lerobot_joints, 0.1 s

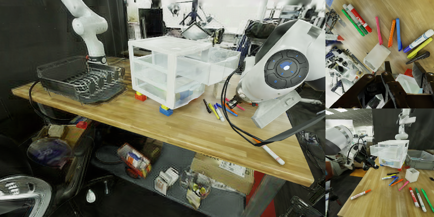R joints 23 15 -9 -142 -103 137 104, 523 10 151, 57 -55 -61, 14 80 -59, 33. Camera 180 530 445, 74 -39 -54, -46 -89 1
{"j1.pos": 23.4, "j2.pos": 15.5, "j3.pos": -8.6, "j4.pos": -142.4, "j5.pos": -103.2, "j6.pos": 137.1, "j7.pos": 104.0, "grip.pos": 40}

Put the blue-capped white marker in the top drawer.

{"j1.pos": 17.9, "j2.pos": 21.2, "j3.pos": -9.4, "j4.pos": -136.5, "j5.pos": -102.9, "j6.pos": 149.3, "j7.pos": 112.6, "grip.pos": 40}
